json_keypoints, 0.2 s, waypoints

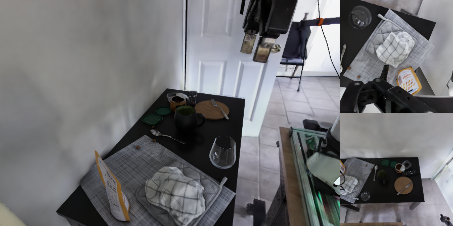R 310 192 438, 9 15 -98, -28 95 12, 88. Camera 313 567 545, 34 -77 -54, -92 -38 -3
{"arm": {"points": [298.5, 173.8, 556.1, 324.8, 139.9, 431.6, 294.7, 243.3, 444.3]}}

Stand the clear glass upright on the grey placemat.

{"arm": {"points": [300.1, 168.2, 543.5, 325.2, 133.3, 419.1, 296.9, 237.2, 431.4]}}
